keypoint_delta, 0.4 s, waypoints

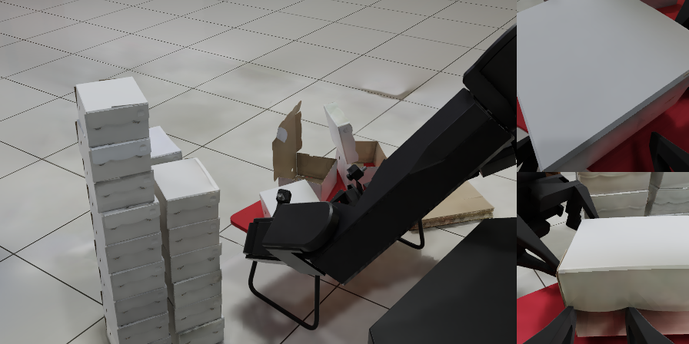R 141 817 1235, -94 25 -24, -24 0 97, 35. L 53 829 1189, 27 45 85, 95 1 -31, 77. Camera 871, -1 49 87, 100 1 0

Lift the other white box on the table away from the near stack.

R511518501501507498500507507 L496497498499494502508495500
